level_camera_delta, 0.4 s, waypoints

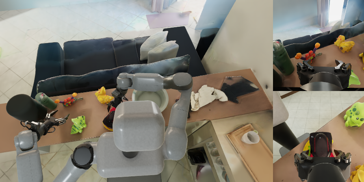R -164 1101 377, -29 84 -45, -85 0 53, 89. L -495 1020 365, 26 59 77, 95 0 -32, 89. Camera 1190, 0 89 46, 100 0 0

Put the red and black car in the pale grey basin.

R493521488500500500500
